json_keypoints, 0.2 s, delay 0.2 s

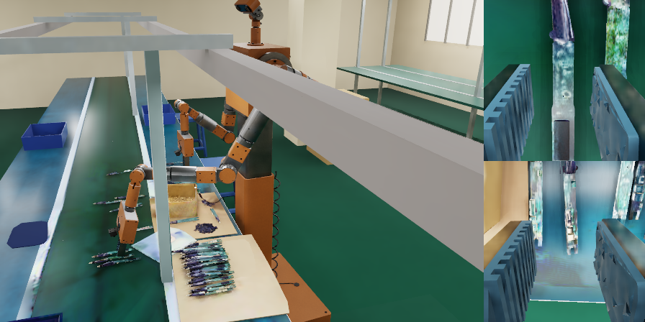R 240 -290 143, 1 0 -100, -2 -100 0, 25. L 615 234 52, 28 -1 -96, -1 -100 1, 25. Base. Camera 682 1627 878, -34 -88 -34, -93 36 0
{"right": {"points": [238.8, -290.7, 263.4, 240.0, -267.5, 143.5, 239.2, -312.9, 143.3]}, "left": {"points": [581.3, 235.1, 167.0, 614.4, 211.2, 52.0, 614.7, 256.3, 51.5]}, "base": [0.0, 0.0, 0.000]}

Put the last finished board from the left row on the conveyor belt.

{"right": {"points": [238.8, -290.6, 263.4, 240.1, -267.5, 143.4, 239.2, -312.9, 143.3]}, "left": {"points": [521.4, 240.4, 206.5, 554.9, 215.3, 91.8, 555.5, 260.4, 90.9]}}
